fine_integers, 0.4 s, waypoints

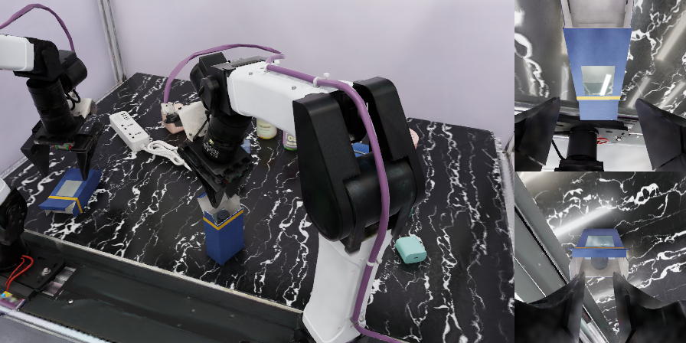R 190 -41 146, 12 38 -92, 94 -33 -1, 32. L 191 328 82, 6 2 -100, 29 -96 0, 86. Camera -305 -324 651, 72 31 -63, 40 -92 0
19004,-4063,14622,-23322,-16532,-4779,3166,19092,32776,8179,-30975,-4586,-898,8574

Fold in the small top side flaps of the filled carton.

19011,-4244,15060,-23380,-16619,-4788,3116,19087,32773,8167,-30973,-4602,-886,8640
